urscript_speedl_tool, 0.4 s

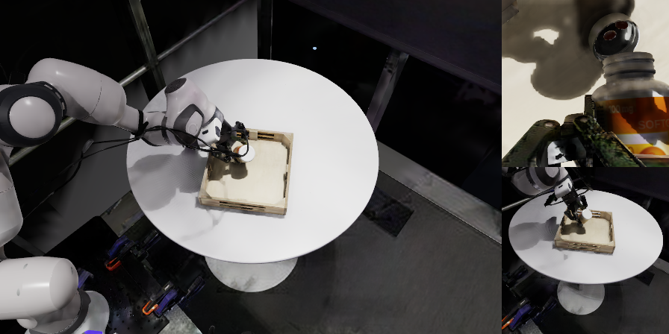R -29 953 676, 51 86 -5, 60 -31 73, 56. Camera 1017, 0 84 55, 100 0 0

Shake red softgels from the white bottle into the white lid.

speedl(in_tool([-0.001, 0.002, 0.000, -0.16, 0.00, -0.10]), a=5)
rq_move(210)
